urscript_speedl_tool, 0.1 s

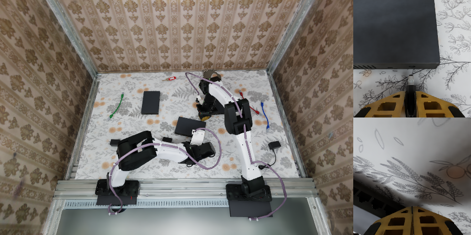R 122 955 542, -18 94 -29, 94 25 24, 0. L 76 950 394, 17 72 68, 97 0 -24, 8. Camera 975, -2 86 50, 100 3 0

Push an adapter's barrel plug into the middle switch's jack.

speedl(in_tool([0.000, 0.000, 0.000, 0.00, 0.00, 0.00]), a=5) # right
rq_move(255) # right
speedl(in_tool([0.009, -0.001, 0.010, 0.00, 0.00, 0.00]), a=5) # left
rq_move(255) # left
